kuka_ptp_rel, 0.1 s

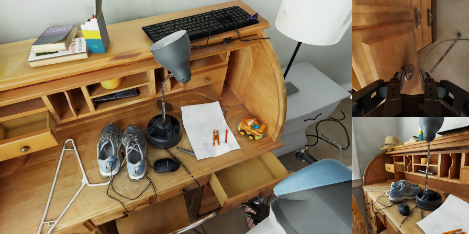R joints -263 -44 124 -163 -55 8, 331 -405 -92, 56 18 -81, -83 11 -55, 28. Camera 154 -3 876, 60 -24 -76, -37 -93 1

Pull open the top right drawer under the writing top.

PTP_REL {A1 -1.38, A2 -0.37, A3 0.57, A4 0.76, A5 -0.26, A6 -1.66}
GRIP(27.8)
